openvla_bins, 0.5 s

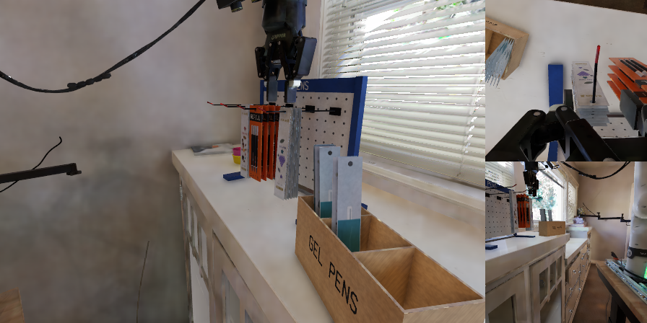R 70 -120 488, 0 96 26, -51 -23 83, 50. Camera 272, 0 -96 -27

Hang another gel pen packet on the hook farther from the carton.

142 132 106 126 199 141 204
